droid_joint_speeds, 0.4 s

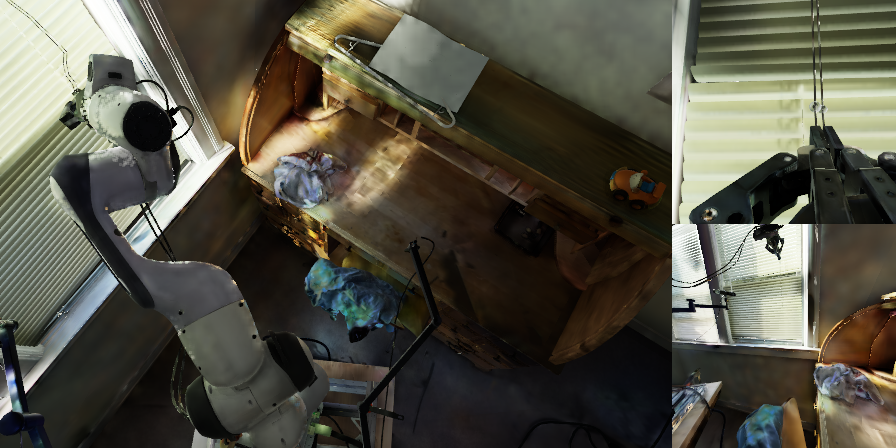R joints 51 -3 -16 -85 25 134 -31, 550 430 914, 46 71 -53, -84 55 0, 4. Camera 88 -115 1666, 32 3 -95, 10 -99 0

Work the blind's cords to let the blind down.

[-0.08, 0.10, -0.05, 0.04, 0.13, 0.02, -0.12, 0.50]
